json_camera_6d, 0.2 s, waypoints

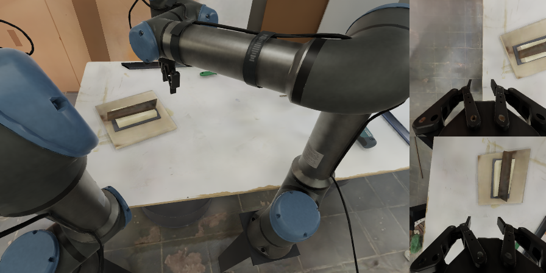R -129 -185 769, -9 60 79, -45 -73 51, 68. L -570 -81 681, -12 46 88, 98 -9 18, 50. Camera 748, 9 -60 -79
{"right": {"position": [-0.129, -0.185, 0.769], "rotation": [-0.888, 0.312, -0.337, -0.450, -0.735, 0.508], "gripper": 0.068}, "left": {"position": [-0.570, -0.081, 0.681], "rotation": [-0.164, -0.883, 0.440, 0.979, -0.092, 0.182], "gripper": 0.050}}

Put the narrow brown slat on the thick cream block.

{"done": true}
